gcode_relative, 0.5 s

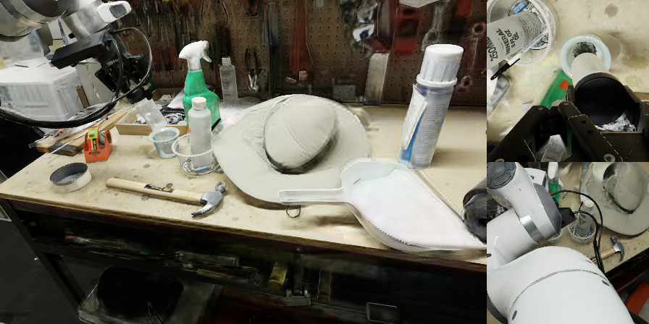R 590 -158 170, 17 -25 -95, 2 97 -25, 50. Camera -18 -617 437, 78 27 -56, 27 -96 -8

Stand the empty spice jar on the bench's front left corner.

G91 G1 X0.1 Y-0.4 Z-1.2 A0.0 B0.0 C0.0 S9.8
